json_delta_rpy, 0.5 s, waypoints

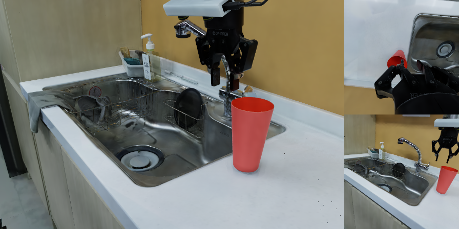R 634 -129 475, 6 -5 -100, -4 100 -6, 48. Camera 183 -538 663, 56 73 -40, 79 -61 0

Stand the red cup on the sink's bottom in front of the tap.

{"arm": {"position": {"x": 37.0, "y": -1.7, "z": 3.8}, "rotation": {"roll": -2.9, "pitch": 3.4, "yaw": -2.9}, "grip": 0.56}}
